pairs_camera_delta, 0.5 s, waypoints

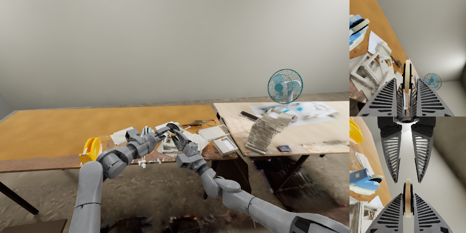R -2 97 795, -52 -60 61, 39 -80 -45, 25. L -50 89 769, 52 -22 83, 41 -78 -47, 51. Base. Camera 758, 1 -81 -59

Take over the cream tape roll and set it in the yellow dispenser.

R: position x=+0 y=+0 z=+0 rotation rx=-0.3 ry=+0.1 rz=+0.3 grip=-25 | L: position x=+14 y=-10 z=+27 rotation rx=+0.5 ry=-0.6 rz=+0.6 grip=+1 | base forward=+0 left=+0 turn_left=+0.0
